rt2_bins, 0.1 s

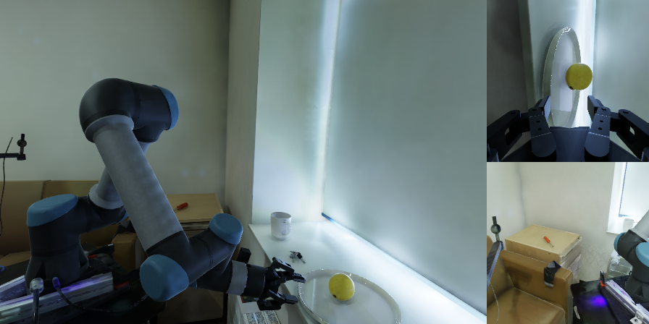R 358 -601 132, 73 -61 -31, 24 -20 95, 50. Camera -195 -844 549, 79 60 -13, 61 -79 2

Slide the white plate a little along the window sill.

0 122 131 137 131 132 127 105
